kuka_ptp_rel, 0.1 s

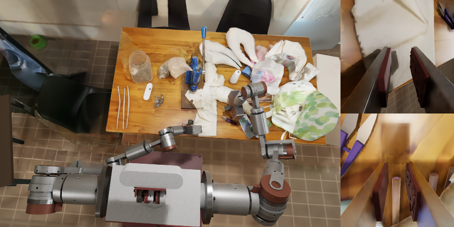R joints 140 -63 -117 -78 41 115 -81, 490 -393 25, 1 -1 -100, 98 18 0, 16. L joints -94 -113 159 -88 7 66 -67, 368 -193 34, 29 -64 -71, -13 -76 63, 17. Camera 28 -49 1312, 31 2 -95, 6 -100 0

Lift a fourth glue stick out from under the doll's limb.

R: PTP_REL {A1 0.03, A2 0.14, A3 0.03, A4 0.12, A5 0.05, A6 -0.09, A7 -0.18}
R: GRIP(15.9)
L: PTP_REL {A1 -0.01, A2 0.07, A3 -0.03, A4 0.07, A5 -0.15, A6 -0.22, A7 0.07}
L: GRIP(16.5)
